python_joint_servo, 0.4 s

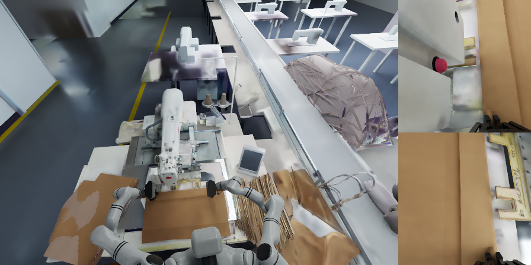R joints 55 87 -119 -82 -114 -66 138, 448 -62 28, 32 34 -88, 94 0 34, 9. L joints -38 -63 118 63 78 63 -87, 447 307 30, 32 -34 -88, -94 -1 -34, 8. Camera -50 35 1207, 66 -4 -75, -9 -100 -2
right.servo_j([0.957, 1.515, -2.082, -1.426, -1.992, -1.160, 2.414])
right.gripper.move(0.009)
left.servo_j([-0.658, -1.091, 2.061, 1.095, 1.358, 1.107, -1.513])
left.gripper.move(0.008)

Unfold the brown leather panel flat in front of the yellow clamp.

right.servo_j([0.956, 1.522, -2.085, -1.413, -1.996, -1.152, 2.406])
right.gripper.move(0.000)
left.servo_j([-0.663, -1.104, 2.065, 1.078, 1.362, 1.103, -1.504])
left.gripper.move(0.000)
